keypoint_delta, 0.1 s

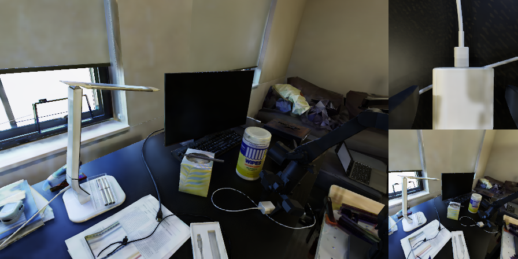R 306 535 503, -37 92 -8, -21 0 98, 64. Camera 558, 4 45 89, 100 -8 0

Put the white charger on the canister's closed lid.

R500500500499501504501500496
